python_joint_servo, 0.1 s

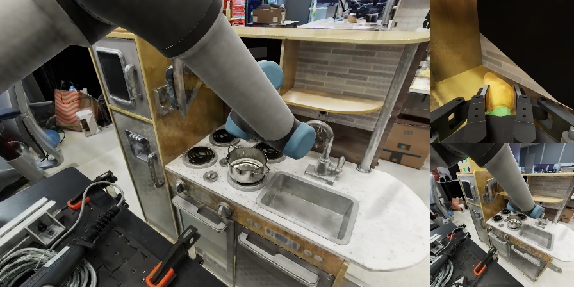R joints -194 -26 73 -196 -32 -27, 870 130 275, 65 71 -28, 73 -68 0, 32. Camera 212 -320 516, 63 56 -54, 64 -77 -4
arm.servo_j([-3.393, -0.449, 1.282, -3.427, -0.563, -0.476])
arm.gripper.move(0.032)

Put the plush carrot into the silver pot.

arm.servo_j([-3.397, -0.434, 1.260, -3.496, -0.539, -0.410])
arm.gripper.move(0.000)
